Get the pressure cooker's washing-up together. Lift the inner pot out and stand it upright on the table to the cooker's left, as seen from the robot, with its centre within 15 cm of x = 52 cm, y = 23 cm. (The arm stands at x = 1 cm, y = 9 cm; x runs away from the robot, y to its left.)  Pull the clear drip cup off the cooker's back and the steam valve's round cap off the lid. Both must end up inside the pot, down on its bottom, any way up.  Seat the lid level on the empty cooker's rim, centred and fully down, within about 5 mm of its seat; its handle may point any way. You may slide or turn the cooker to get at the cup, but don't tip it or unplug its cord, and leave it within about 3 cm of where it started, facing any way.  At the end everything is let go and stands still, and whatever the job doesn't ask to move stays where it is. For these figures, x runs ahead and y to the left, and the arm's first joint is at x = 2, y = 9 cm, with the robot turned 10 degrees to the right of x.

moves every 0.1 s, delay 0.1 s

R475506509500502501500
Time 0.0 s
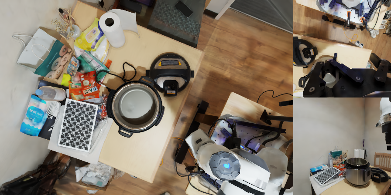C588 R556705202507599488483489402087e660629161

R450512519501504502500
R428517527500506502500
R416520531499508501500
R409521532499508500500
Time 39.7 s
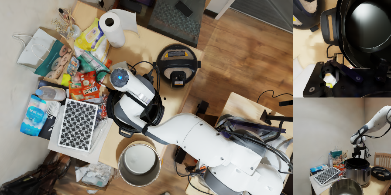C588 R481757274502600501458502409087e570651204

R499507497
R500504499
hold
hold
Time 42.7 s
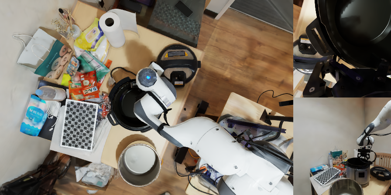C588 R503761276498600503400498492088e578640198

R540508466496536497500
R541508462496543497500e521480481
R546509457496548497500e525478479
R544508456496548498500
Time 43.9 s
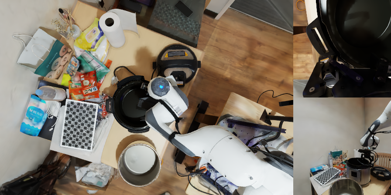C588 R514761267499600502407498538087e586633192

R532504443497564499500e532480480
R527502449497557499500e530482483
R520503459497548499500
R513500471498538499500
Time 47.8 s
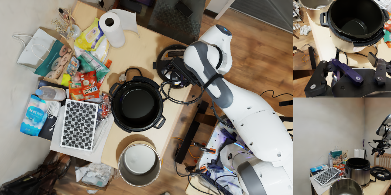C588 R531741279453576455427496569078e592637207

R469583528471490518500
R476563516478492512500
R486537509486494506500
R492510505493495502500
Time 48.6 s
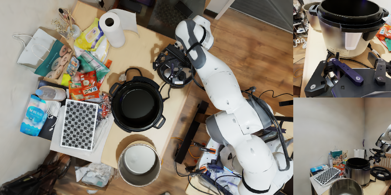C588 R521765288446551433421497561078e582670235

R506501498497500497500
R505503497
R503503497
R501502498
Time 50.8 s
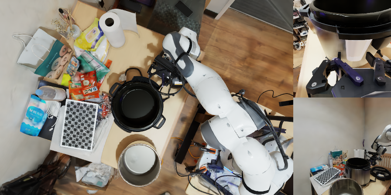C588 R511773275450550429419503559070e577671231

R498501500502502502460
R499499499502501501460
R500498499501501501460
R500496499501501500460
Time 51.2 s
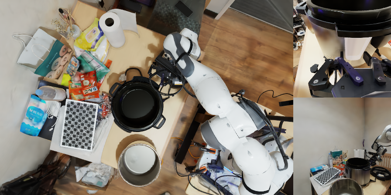C588 R511774276448550431421501561053e577671231

R501497499500500500460
R500497499500500500460
R500497499500499500460
R500497499500499500460
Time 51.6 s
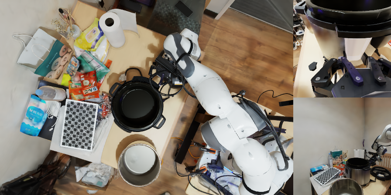C588 R511774276447551432421500561044e577670231

R500497499
R500497499
R500497499
R500497499
R500497499
R500497499
R500497499
R500497499
R500497499
R500497499
R500497499
R500497499
R504497504
R507497508
R512497515
R518497522
R526495532
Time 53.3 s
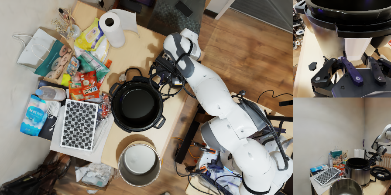C588 R511774276448551432421500561044e577670231

R534493540500500500490
R540474536505500496490
R541457529510500493490
R540444516516500487490
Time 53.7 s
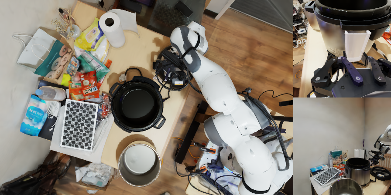C588 R520769284448553433421500561044e581668232

R537438502520500484490
R526443475523502481490
R515451455526503480490
R507458436527503479490
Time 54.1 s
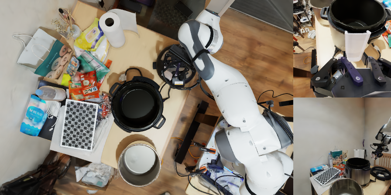C588 R530747286459571443419500559044e586650220

R503461426527503480490
R497467422526503483490
R493471422525502486490
R483484423521500491490
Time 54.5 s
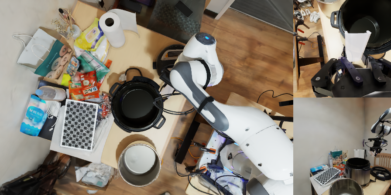C588 R530734265479590463418504558044e599628195

R474495425518499495490
R466503428517498496490
R462508431516497496490
R458508433516497496490
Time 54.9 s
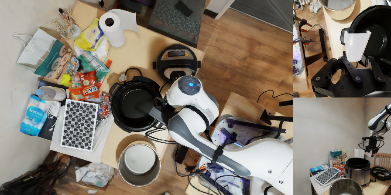C588 R523730238489596476416504554044e617622185

R456508434516496496490
R455507435516496496490
R453506435515496496490
R455514437514497497490
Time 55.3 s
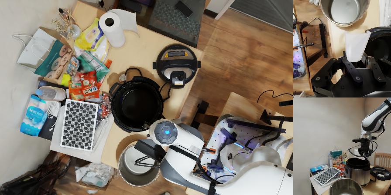C588 R513731214498599488413504549044e618621181

R456522439512498498490
R460540444509499499490
R464555446506500500490
R468565448504501501490
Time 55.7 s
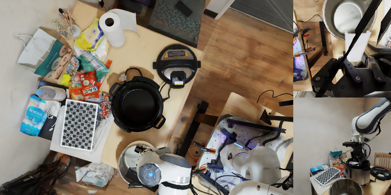C588 R505736191502600497411503545044e613622177

R471571446503502502490
R476554462502502502490
R479534478501502503490
R481517493500503503490
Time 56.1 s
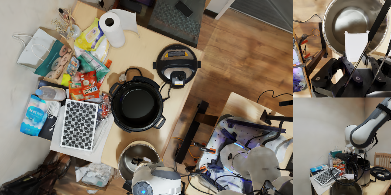C588 R502753176503600501410503544044e602624173

R481507501499503504490
R482504501499503504490
R482504501499502504490
R485505501499502502490
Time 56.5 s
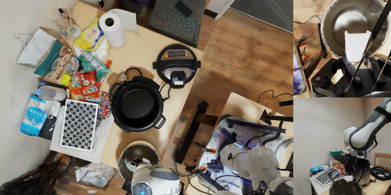C588 R501754175502600501411502545044e600625173

R489505501
R492505501
R496504501
R498502500
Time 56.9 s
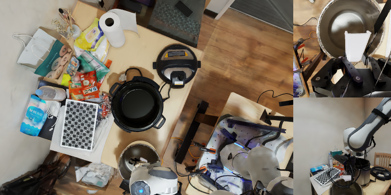C588 R497755176501600500412501547044e598625172

hold
R501498499
R502498499
R502498499
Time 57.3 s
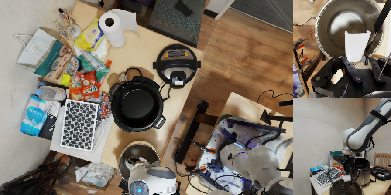C588 R497756176501600500412501547044e597626172

R503498499
R503498499
R503498499
R503498499
R503498499
R503498499
R503499500
R503499500
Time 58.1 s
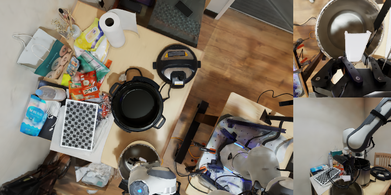C588 R497756176500600500411500546044e597626172

R503500500
R503500500
R502501500
hold
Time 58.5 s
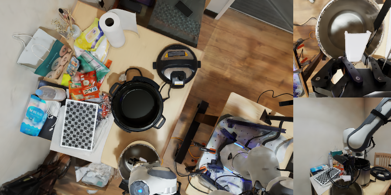C588 R497755176501600500411501546044e597626172

hold
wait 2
R501519500
R501537500
R500555500
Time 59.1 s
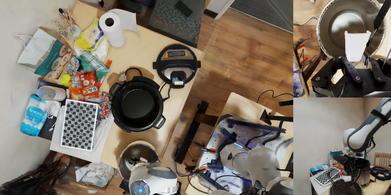C588 R498757176501600499411501547044e596626172

R497567501
R495573502
R494574503
R493573503
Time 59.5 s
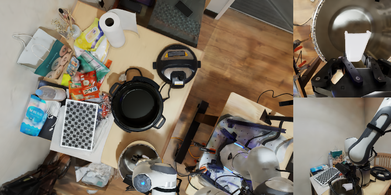C588 R500773175502600499412502547044e588630171

R493571503
R492563502
R490555502
R488545502
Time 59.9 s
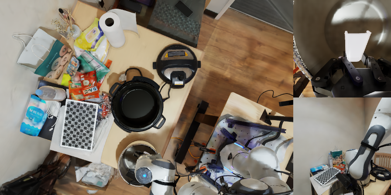C588 R502791175502600499412503547044e576638169

R486538502
R487530502
R487525502
R488518501
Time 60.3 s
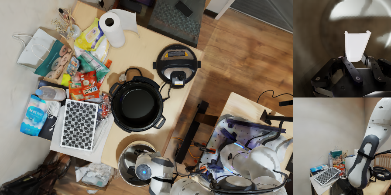C588 R502801175503600499412503547044e569643169

R489513501
R489510501501499502519
R490508501501499502519
R491508502501499502519
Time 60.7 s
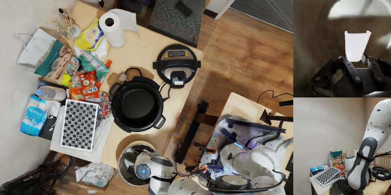C588 R501803175503600499412503547047e567645169

R491508502501500502513
R493508501
R495507501
R497504500
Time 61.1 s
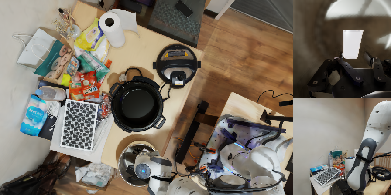C588 R499804176501600500411501546063e566646169

hold
hold
R500497499
R501498499
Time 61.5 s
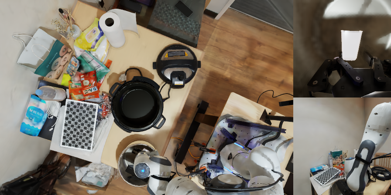C588 R499805176501600500411501546063e565647169

R502498499
R502498499
R502498499
R502498500
R502498500
R502498500
R502498500
R502498500
R502498500
R502498500
R502498500
R502498500
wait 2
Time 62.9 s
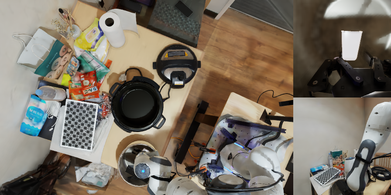C588 R499805176501600500411501546063e565647169

hold
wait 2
R500483501
R500466501
R501443501
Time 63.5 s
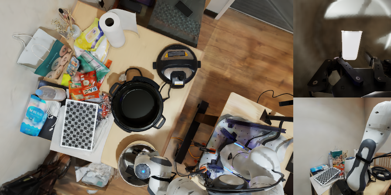C588 R499803176500600500412500547063e567645169

R502426500
R504413501
R506407502
R509407505501498499500
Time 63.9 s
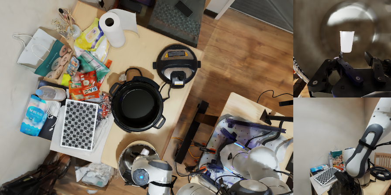C588 R497784175500600499412501547063e579636169

R511410508501496500500
R518420524502489500490
R524429539502481500490
R530438553502474499491
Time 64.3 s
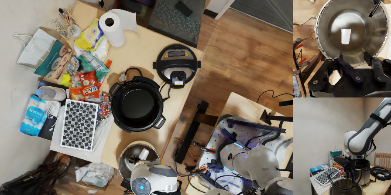C588 R499757177500600499410500543057e597626172

R532442563501470499500
R533452568501467500500
R533460569501465500500
R535477570502463500500
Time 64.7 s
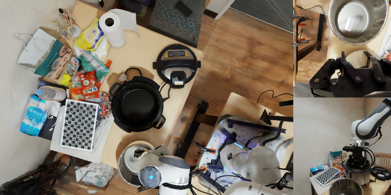C588 R507740194500600498401501516052e613622178

R535489570502462500500
R535498570502461500500
R534501571502461500500
R533501572503461500500
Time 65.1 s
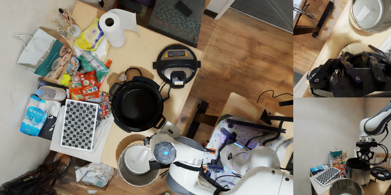C588 R518736213500600498402500480052e622621181

R532500573503461500500
R531499573503460500500
R531499574503460501500
R530498575503460501500
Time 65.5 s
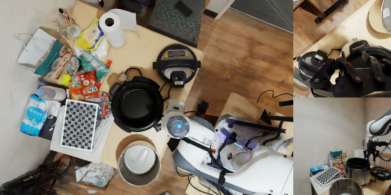C588 R529738232500600497416499445052e625621184

R529497578504461501500
R527496581505461501500
R527497583505461500500
R526500585506461499500
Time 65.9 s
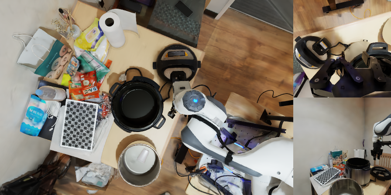C588 R540738250498600495443495418052e627622187

R526503585506462499500
R523518582506465499500
R522533580506468498500
R520550575506472496500
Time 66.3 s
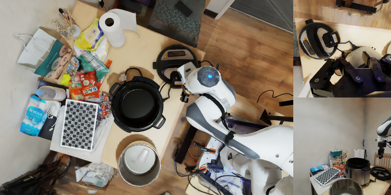C588 R549740269496600495476494403052e620623190

R519563571507476495500
R513576558508482493500e403537523
R508586544507488493500e413543529
R503566530505492493500
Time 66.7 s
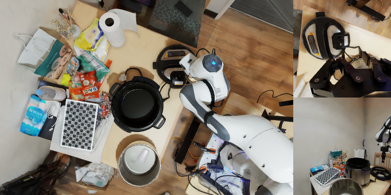C588 R555757282495600496495496400052e599627192

R500542524504495495500
R497517522504496497500
R494502521504496500500
R495497519503497501500
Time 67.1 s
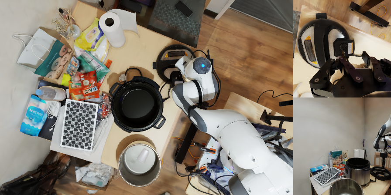C588 R557771284501600497498497400052e587634197

R496498518503497501500
R498500514502498500500
R499502509
R499504504
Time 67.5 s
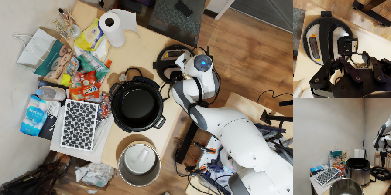C588 R556769288499600499500499400052e587635198

R499505501
R500504500
hold
hold
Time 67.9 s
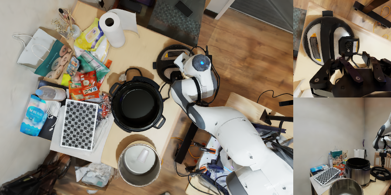C588 R556771289501600500501500400052e585636198

R500498500
R500497500
R500498499
R501498499
R501498499
R501498499
R501498499
R501498499
R501498498
R500499498
R500499497
R500499497
R500514498
R501530498
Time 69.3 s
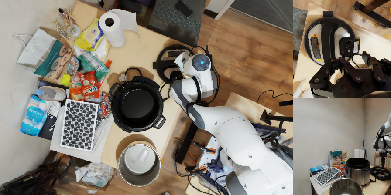C588 R556771289501600500501500400052e585636199

R501545499
R503556502
R505557504
R504553506501498498500
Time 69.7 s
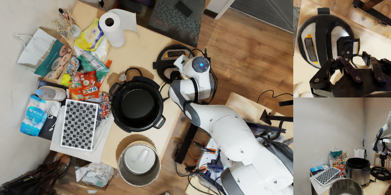C588 R555779287499600499499499400052e582639201

R502541507
R500531509
R498521509
R498516508
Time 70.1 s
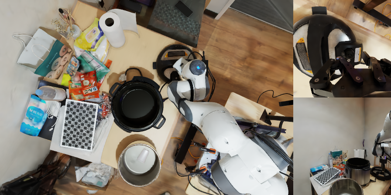C588 R557790287500600499500499400052e577645204

R498513507
R499511506
R499511506
R499510506
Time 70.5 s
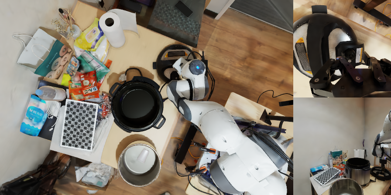C588 R556791287500600499500499400052e576646205

R499510506501499500460
R499510506501499500460
R500510505501499499460
R500507504501499499460
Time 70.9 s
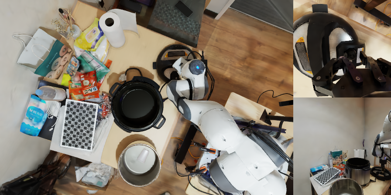C588 R556792288500600500500500400034e576646206

R500505500500499499470
R500503498500499499473
R500503498500500499473
R500503498500500499473
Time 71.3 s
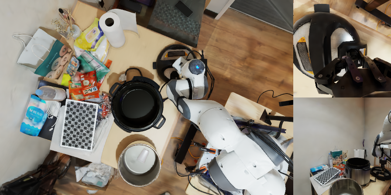C588 R556792289500600500501500400027e576647207

R500503498
R500503498
R500503498
R500503498
R500503498
R500503498
R500503498
R500503498
R500503498
R500503498
R500503498
R500503498
R500495498
R500488498
R500472498
R500457497
R500431497
R497409495
R495393491498502503490
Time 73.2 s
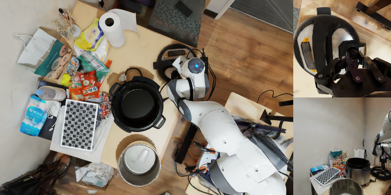C588 R557785292503600502503502400027e578644203

R497391484497502504490
R495400469496503503490
R491411457496504502490
R483423442496504501490
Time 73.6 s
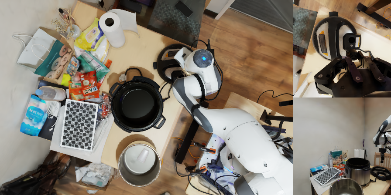C588 R554755293501600504503504400027e592631195

R478432433496504501490
R474452423496505501490
R472468417496506501490
R469485412497507501490
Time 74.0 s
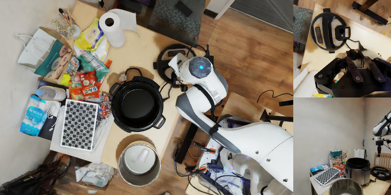C588 R543735278500600503500503400027e610624189

R468495410497507500490
R468500411498507499490
R469501413499507498490
R469501416499507498490
